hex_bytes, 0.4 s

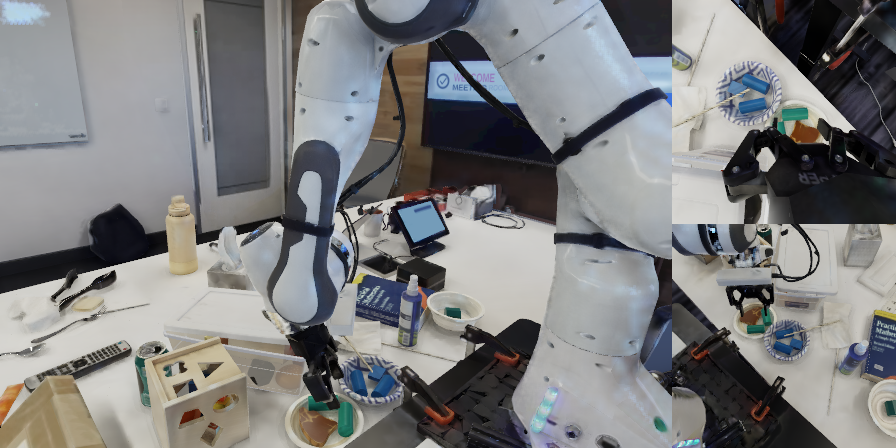R 18 550 624, 41 91 0, -10 5 -99, 72. Camera 632, 1 33 94, 100 -3 0

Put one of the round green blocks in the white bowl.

7DB8118137FE80B7F92EC
